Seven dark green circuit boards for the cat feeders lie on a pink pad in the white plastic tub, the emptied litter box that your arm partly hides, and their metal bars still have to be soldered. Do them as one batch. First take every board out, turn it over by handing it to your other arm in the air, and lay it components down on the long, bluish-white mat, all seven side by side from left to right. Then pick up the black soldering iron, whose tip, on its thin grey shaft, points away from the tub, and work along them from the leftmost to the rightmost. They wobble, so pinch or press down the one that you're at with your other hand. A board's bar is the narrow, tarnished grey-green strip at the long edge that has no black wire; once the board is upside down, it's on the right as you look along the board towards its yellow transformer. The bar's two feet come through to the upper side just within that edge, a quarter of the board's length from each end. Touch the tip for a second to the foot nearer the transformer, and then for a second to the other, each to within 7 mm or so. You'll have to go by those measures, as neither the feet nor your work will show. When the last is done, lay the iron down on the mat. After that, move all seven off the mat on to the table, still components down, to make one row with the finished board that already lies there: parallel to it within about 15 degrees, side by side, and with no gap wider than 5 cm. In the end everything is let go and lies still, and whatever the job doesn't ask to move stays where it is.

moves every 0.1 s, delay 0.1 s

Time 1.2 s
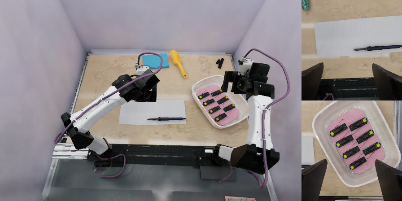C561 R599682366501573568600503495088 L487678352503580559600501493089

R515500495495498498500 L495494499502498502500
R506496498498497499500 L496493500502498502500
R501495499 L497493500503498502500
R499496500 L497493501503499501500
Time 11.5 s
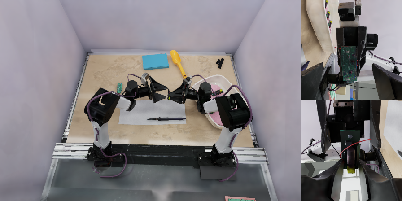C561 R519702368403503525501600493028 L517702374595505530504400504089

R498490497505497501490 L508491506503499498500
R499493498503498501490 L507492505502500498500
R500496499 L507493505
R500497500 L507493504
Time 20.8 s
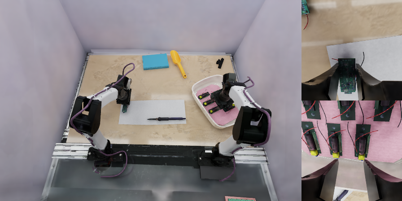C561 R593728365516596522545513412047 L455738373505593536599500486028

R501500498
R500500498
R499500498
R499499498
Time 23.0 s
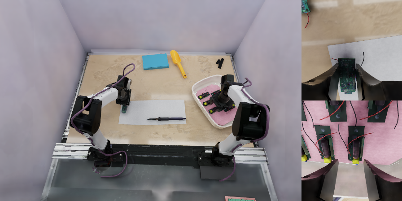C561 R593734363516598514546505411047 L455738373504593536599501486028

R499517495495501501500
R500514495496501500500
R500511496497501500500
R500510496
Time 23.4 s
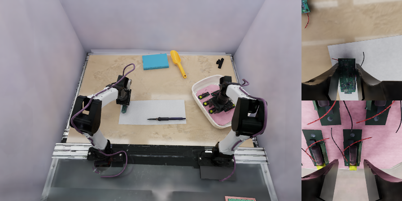C561 R593738362515599508546500411047 L455738373504593536599501486028

R500509496
R500508497498501500500
R500508496
R500507496
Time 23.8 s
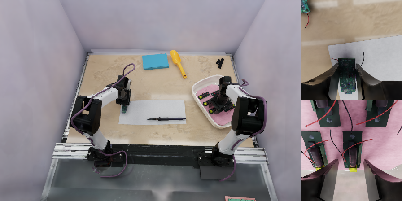C561 R593739362515599507546499411047 L455738374504593537599501486028

R500505496
R500504497
R500504497
R500504497
R500504497
R500504497
R500504497
R500503497499501500462 L500504501499499500490
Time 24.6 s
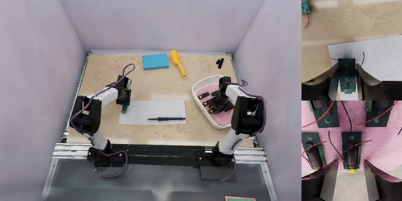C561 R593740361515599507546499411047 L455738373504593536599501486028

R500502497499501500462 L500508502497499500490
R500502495498501500472 L500511502496499501490
R500502495498501500482 L500514502495499501490
R500502495498501500482 L501512503496499501490
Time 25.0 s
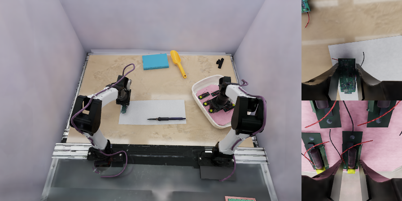C561 R593740362515599507546500411029 L454740373504594534599501487028

R500502495498501500482 L502506505
R499498491496501500490 L502502507499499500518
R498493487495501500490 L503501507500499499518
R498480484493501501490 L503501507500499499516
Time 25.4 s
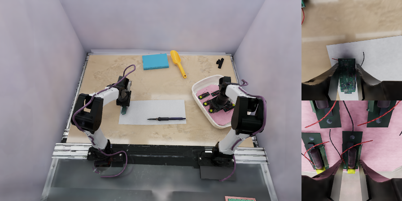C561 R593740362515599507545500411029 L454741372503595532599501486044

R498466482492501501490 L503501508
R496444486494500502490 L503495509502499499500
R496426496 L503489509504500499500
R491413508512500507490 L502480509507500498500
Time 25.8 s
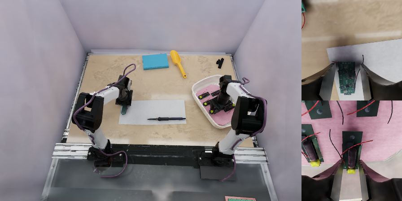C561 R593734359514599500545494411029 L455741374503595532599501487045

R486410514522501513490 L503472510510500497500
R465418516534500524490 L504463506508499497500
R448425520542498531490 L505458502505498496500
R429441520546493537490 L520450504507494487500
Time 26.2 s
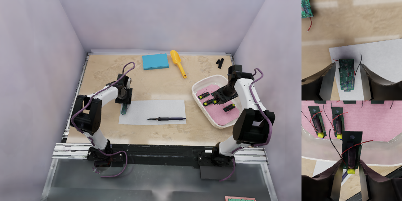C561 R588708364503597526543522412029 L455734376505592538599500488045

R419454520547489540490 L534446506510491477500
R414462520546484541490 L551443505515489462540
R411459521547479541490 L562441506518488450540
R411452519547474541490 L569444504518491443530
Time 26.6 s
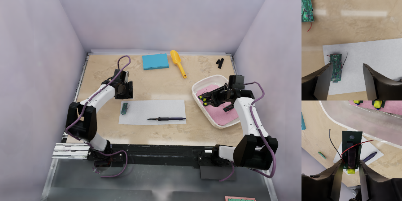C561 R570705364475581553535559427029 L462721378518586548598481497069

R413446516548470540490 L570451499514495440500
R414444509547465539490 L570453497510501440500
R414445502546461537490 L570450495509505440500
R419455495541456534490 L569446492508511442500
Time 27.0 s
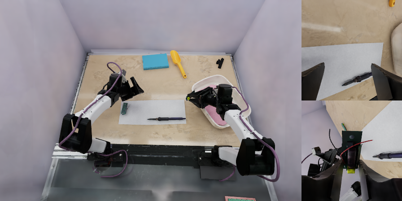C561 R545703368437544564520589459029 L479710378554559560572431504085

R422465487538451531490 L567442488507515443500
R431472485534451527490 L565447485504521447500
R441478483531452523490 L561455482501524452500
R455480486526460518490 L555466480499525460500
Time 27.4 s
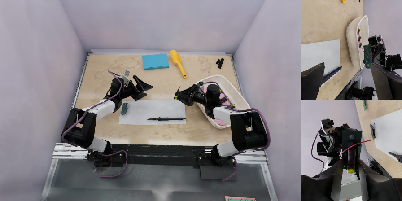C561 R527706369413519545508597476029 L496702378580527554531405501085

R469476492523470514490 L549472480499524467500
R485467493522481509490 L539481483500520477500
R493467492519487507490 L531485489502516484500
R496474492514491504490 L529481492506511489500
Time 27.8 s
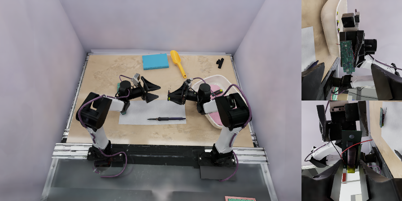C561 R520705369404506529502599486029 L507703376591512539510401508085

R497480492511492503490 L529481492507508492500
R497484494509493502490 L530483490507506494500
R497484494509494502490 L529486491507504496500
R497486496508495502490 L522489495506501497500
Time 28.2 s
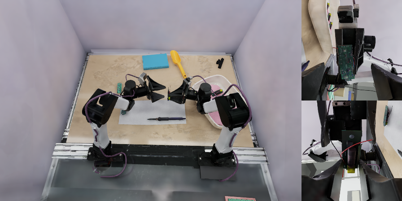C561 R519702368403502525501600492029 L515701374595506531504400506085

R498490496506497501490 L517490498505500497500
R499493498503498501490 L511491499505499497500
R500496499 L507492499505499498500
R500497500 L505492498505500498500
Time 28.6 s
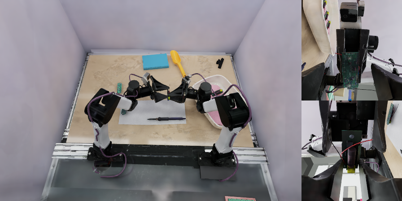C561 R519700367402500521500600497029 L518701374595506531504400506085

R500498501 L505492497505500498500
L505491497505500498500
L505491497505500498500
L504492497505501498500
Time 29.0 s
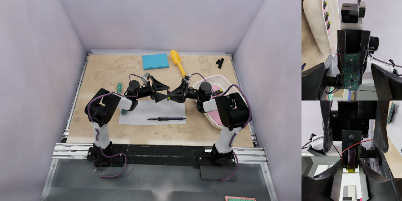C561 R519700367402500521499600497029 L519701374595505532504400506085

L503492498505500498500
L501494500504500498500
L500496500
hold
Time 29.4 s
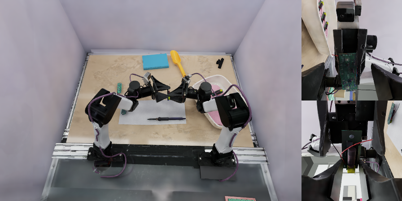C561 R519700367402500521499600497029 L520699373595502532502400502085

hold
hold
L500502500
L500502500
L500502500
L500502500
L500502500
L500502500
L500502500
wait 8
L500501500499500501460
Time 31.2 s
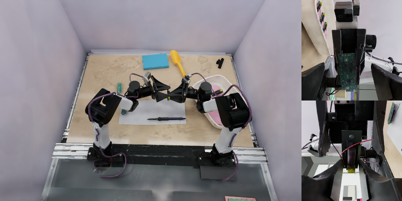C561 R519699367402500521499600497029 L520699373595501532501400501085

L500501500499500501460
L500501500499500501460
L500499500500500500463
L500498500500500500467
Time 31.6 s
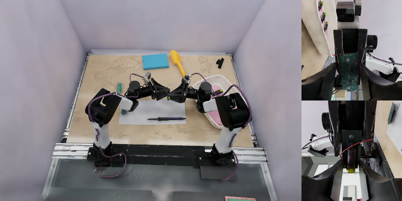C561 R519700367402500521500600496029 L520699373595502532502400501030

L500499500500500500481
L500500500500500500482
L500500500500500500482
L500500500500500500482
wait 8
R500499500501500500519
R500499500501500500519
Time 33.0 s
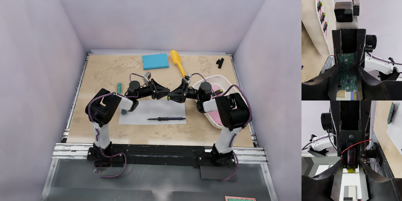C561 R519700367402500521499600496029 L520699373595502532502400501029

R500499500501500500517
hold
L500498500
L500498500
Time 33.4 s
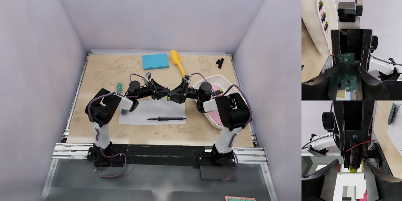C561 R519699367402500521499600498046 L520699373595503532502400502029

L500498500
L500498500
L500498500
R505503500498500499500 L497500499
R511505499497500499500 L493502499501500501490
R525511502491507496500 L481512501500497506490
R538517504485514493500 L468522503500493512490
R551524504477525487500 L457532500499488521490
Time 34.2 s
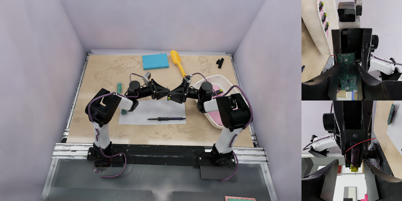C561 R523699367403503526501600493046 L518701373594505533505400501029

R556530503472532482500 L451535499499485528490
R557532501469535476500 L452533496500485533490
R558537498467535472500 L451536494499486537490
R559540497465533469500 L449542492497488540490
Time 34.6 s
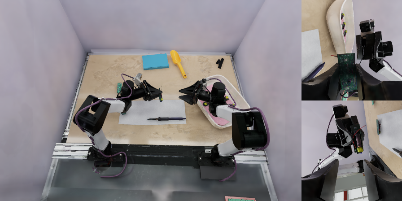C561 R537698369416520551509597477046 L507704374587522545525403498029

R560539497464531467500 L446548490495490543490
R562533497464528464500 L445548489494493544490
R563529494464526463500 L445541491494495545490
R564526490463522461500 L446531493495498544490
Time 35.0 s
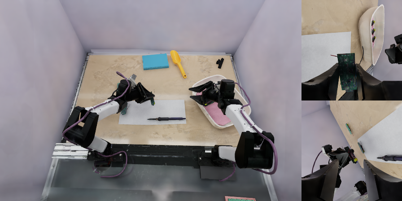C561 R554700372446555564524583450046 L496712372569550552558418501029

R565525487461520460500 L445526493496501545490
R564525489459516461500 L444524492494504545490
R563525491458513461500 L443524490493506546490
R557530495462509466500 L446525492491508545490
